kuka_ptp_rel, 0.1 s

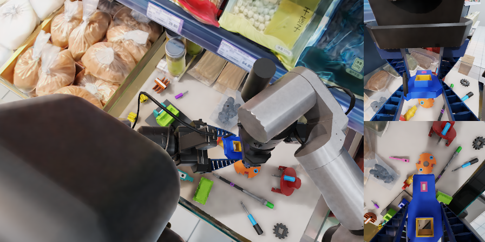R joints -65 -55 46 -114 -79 104 33, 331 -147 212, 0 0 -100, -81 -59 0, 56. L joints -18 28 -56 -129 -3 38 64, 315 -126 219, 57 -78 -26, -80 -59 0, 56. Camera 112 -112 886, 28 18 -94, 54 -84 0

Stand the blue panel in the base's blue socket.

R: GRIP(19.8)
L: GRIP(14.5)
